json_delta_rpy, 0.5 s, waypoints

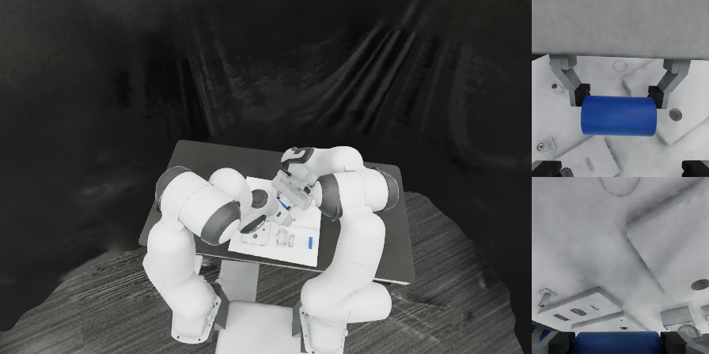R 423 -61 75, -56 46 -69, -61 -79 -3, 57. L 372 -26 102, 31 -23 -92, -59 -81 0, 76. Camera -155 -14 1215, 53 3 -85, 10 -100 2

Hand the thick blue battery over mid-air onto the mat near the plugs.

{"right": {"position": {"x": -2.5, "y": -4.6, "z": 8.1}, "rotation": {"roll": -1.5, "pitch": 0.6, "yaw": 0.5}, "grip": 0.57}, "left": {"position": {"x": 2.6, "y": -4.9, "z": -3.7}, "rotation": {"roll": -0.4, "pitch": -1.0, "yaw": -0.5}}}
